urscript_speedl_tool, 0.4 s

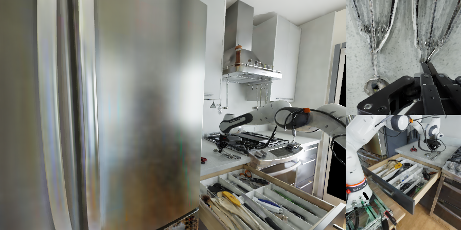R 426 415 1086, -13 97 18, -90 -3 -44, 3. Camera 450, 0 9 100, 100 -2 0

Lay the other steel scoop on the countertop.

speedl(in_tool([0.002, 0.000, 0.010, 0.00, 0.01, -0.01]), a=5)
rq_move(246)
